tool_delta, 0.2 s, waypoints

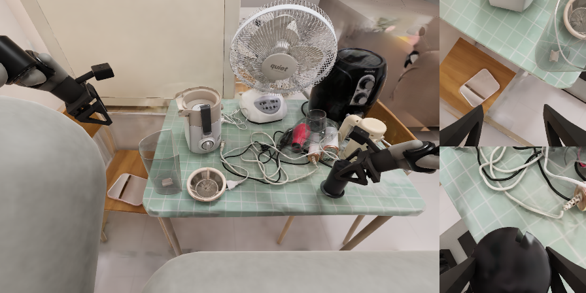R 361 513 396, -60 75 27, 58 18 80, 56. L -317 373 478, 38 90 23, 54 -1 -84, 57. Base. Camera 632, 0 72 70, 100 0 0

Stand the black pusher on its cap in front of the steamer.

R497500505500501501460 L500500500500500500501 B500500500
